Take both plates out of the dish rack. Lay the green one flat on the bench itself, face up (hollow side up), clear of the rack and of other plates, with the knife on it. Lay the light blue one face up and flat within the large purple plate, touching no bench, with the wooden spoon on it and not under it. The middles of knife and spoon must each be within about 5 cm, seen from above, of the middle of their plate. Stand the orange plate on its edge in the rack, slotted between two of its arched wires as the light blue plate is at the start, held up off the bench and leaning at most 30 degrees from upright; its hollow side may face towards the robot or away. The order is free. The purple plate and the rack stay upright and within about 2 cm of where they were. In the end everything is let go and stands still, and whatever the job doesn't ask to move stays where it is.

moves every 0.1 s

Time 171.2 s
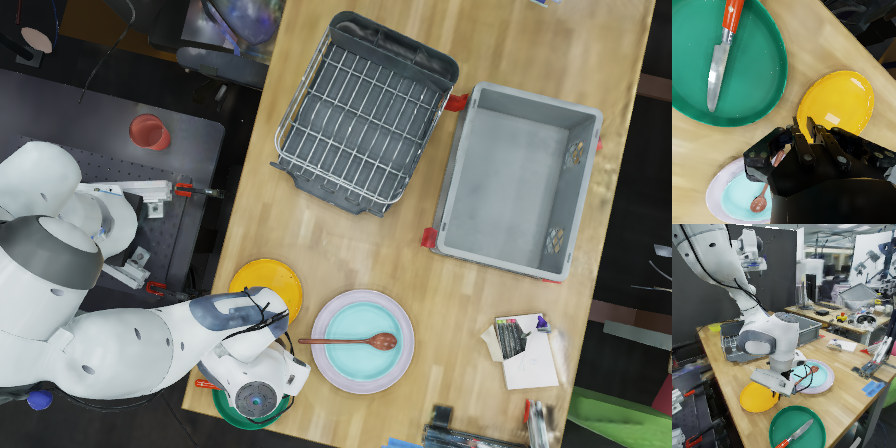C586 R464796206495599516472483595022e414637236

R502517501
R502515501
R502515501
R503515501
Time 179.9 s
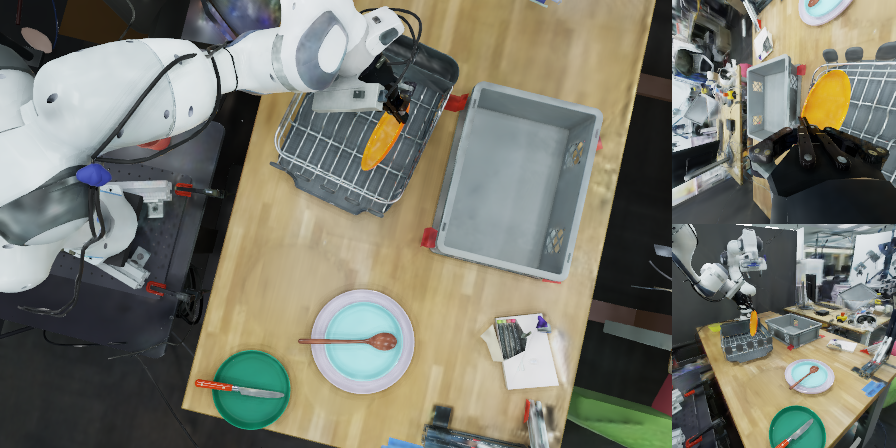C586 R535736316553575461424563516003e415631280

R513493502499501493497
R512491500499502494497
R512489499499502494497
R512488498499502494497
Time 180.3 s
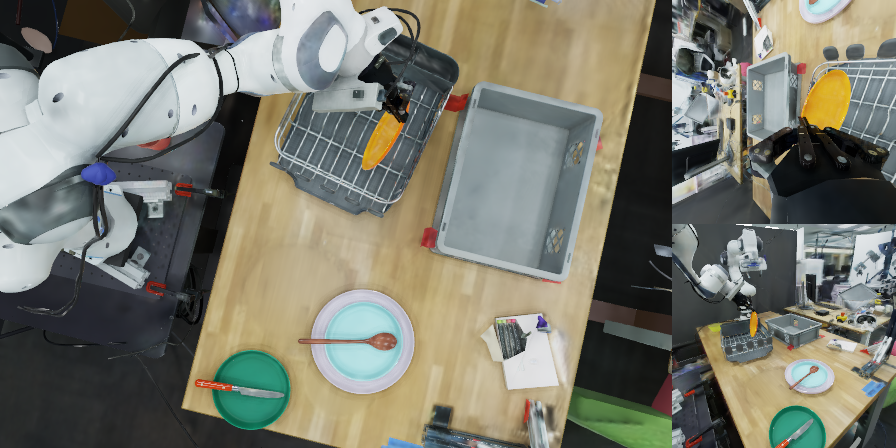C586 R535737317554575461424563516003e416632280

R512488499499502494497
R510489499499502495497
R507492500500502496497
R503496499
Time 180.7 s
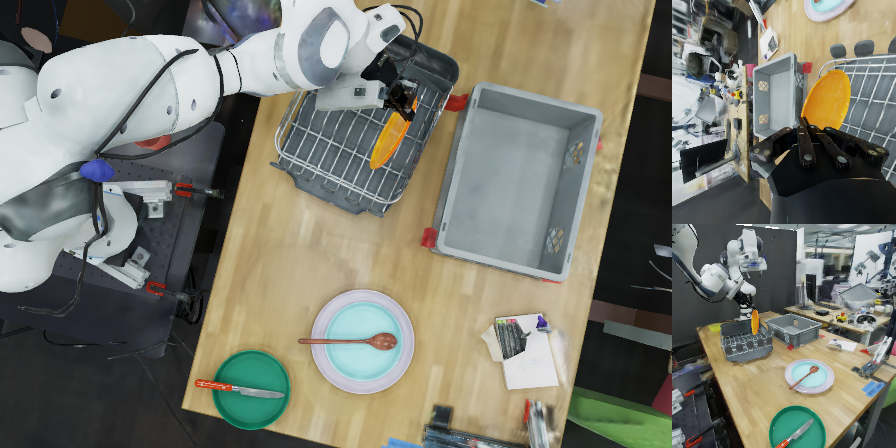C586 R538734317557572461427567517003e416632281

R501499499
hold
hold
hold
hold
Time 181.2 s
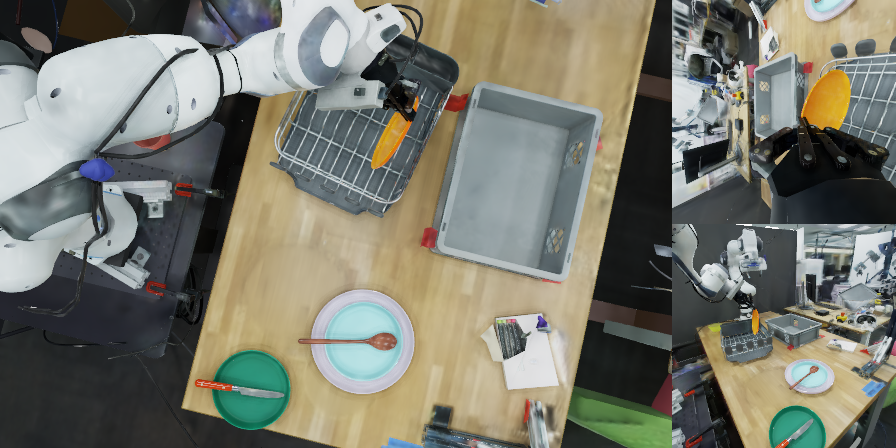C586 R538734316558571460428567517003e416632281

hold
hold
hold
hold
R500506499499499500497
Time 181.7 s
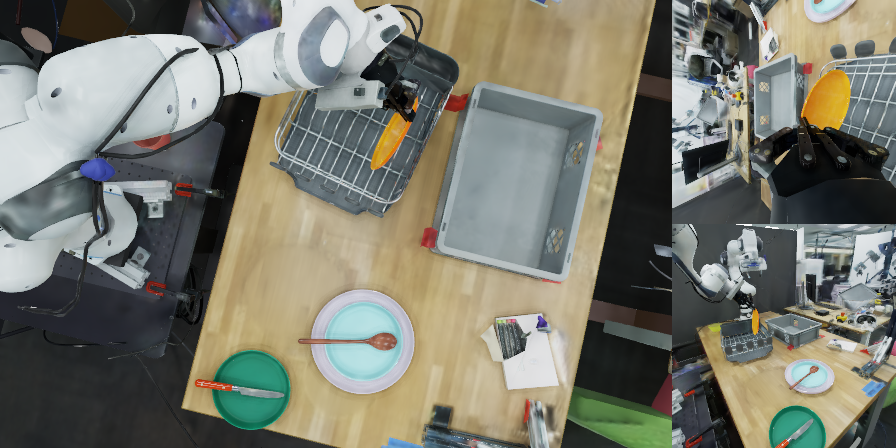C586 R538734316557571460428567517003e416632281

R500513498499498499497
R499523498500498501497
R498530499501499503497
R498532499503499505497
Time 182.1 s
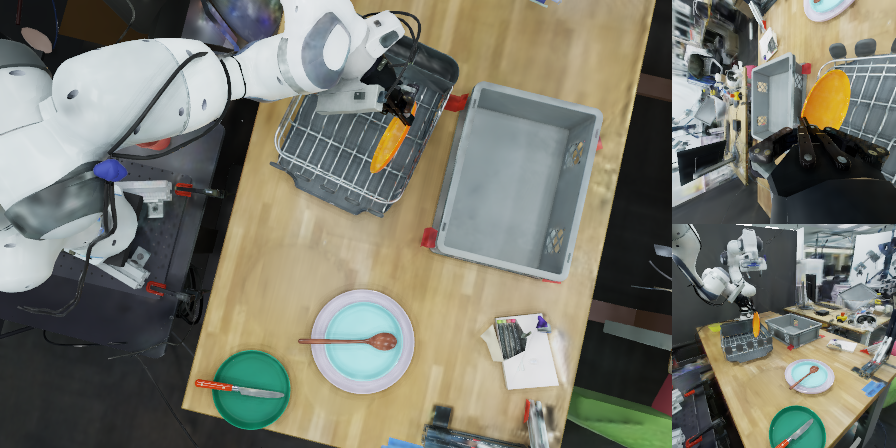C586 R538739316557571459428567515003e418634281

R500529500504499505497
R503524502505499505497
R504516502505499504497
R504514503505499504497
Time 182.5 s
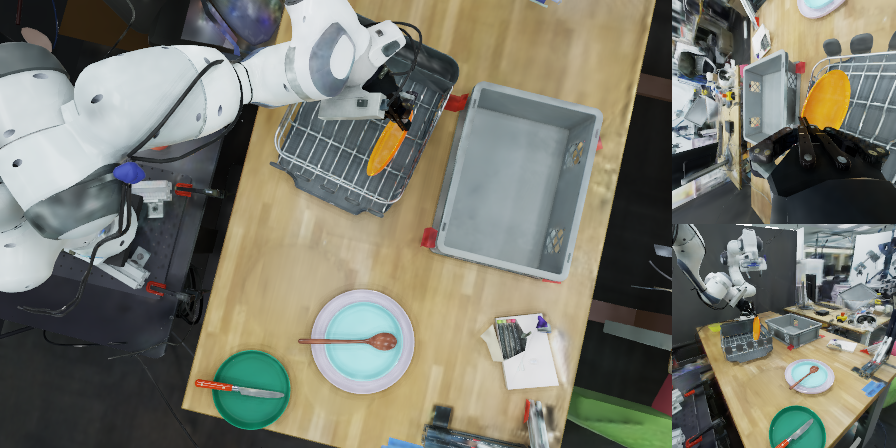C586 R538747315554574460425564516003e421636281

R503512502505499505497
R502512502505498506497
R503513501505498506497
R503513501504498506497
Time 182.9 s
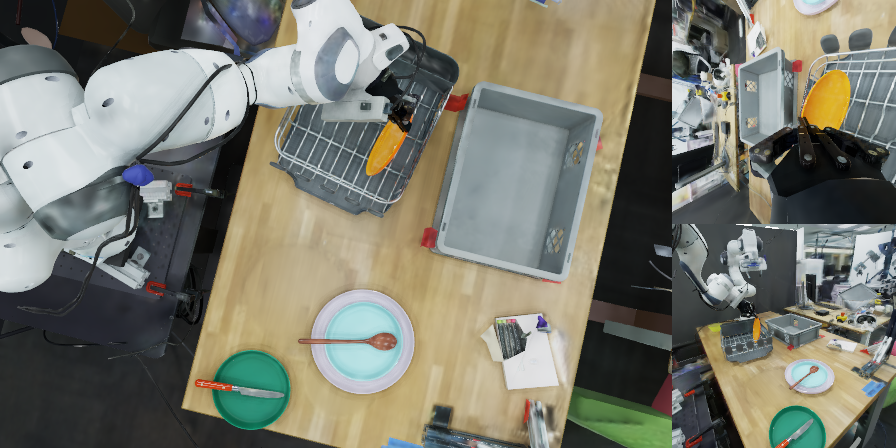C586 R538750315552576461424562518003e423638281

R503513501504498506497
R502511502504498505497
R502507502504497505497
R502504502504497504497
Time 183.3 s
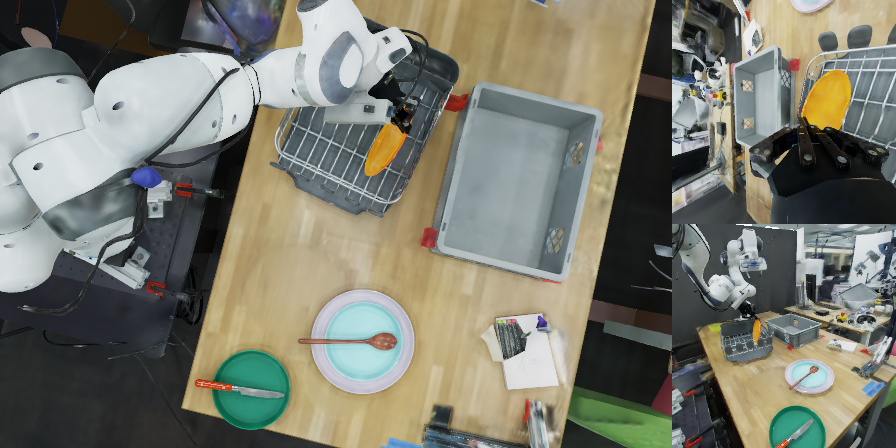C586 R539752315550577461422560518003e425639281

R501502502503497503497
R501502502503498503497
R501502502503498503497
R501502501503498503497
